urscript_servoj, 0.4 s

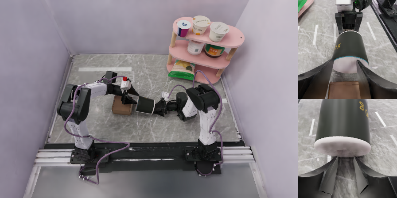R joints 20 123 30 72 -60 -16, 285 -48 25, 13 98 -16, 99 -13 -2, 41. L joints -16 107 59 -11 76 56, 311 59 114, -15 -97 -21, -99 14 3, 54. Camera -187 17 949, 51 -3 -86, -2 -100 3
servoj([0.3553, 2.1385, 0.5246, 1.2651, -1.0501, -0.2833]) # right
rq_move(135) # right
servoj([-0.2859, 1.8649, 1.0357, -0.1981, 1.3206, 0.9831]) # left
rq_move(97) # left

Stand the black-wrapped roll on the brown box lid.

servoj([0.3468, 2.1604, 0.5187, 1.3048, -1.0411, -0.2824]) # right
rq_move(137) # right
servoj([-0.3450, 1.8137, 1.0083, -0.0815, 1.2544, 0.8302]) # left
